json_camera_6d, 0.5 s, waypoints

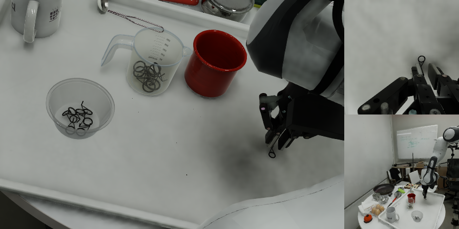R 169 40 909, -27 59 76, -96 -22 -17, 16. Camera 705, 26 -59 -76
{"arm": {"position": [0.169, 0.040, 0.909], "rotation": [-0.064, 0.774, -0.629, -0.960, -0.220, -0.173], "gripper": 0.016}}

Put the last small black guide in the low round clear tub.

{"arm": {"position": [0.168, 0.044, 0.922], "rotation": [-0.066, 0.776, -0.627, -0.961, -0.219, -0.169], "gripper": 0.016}}
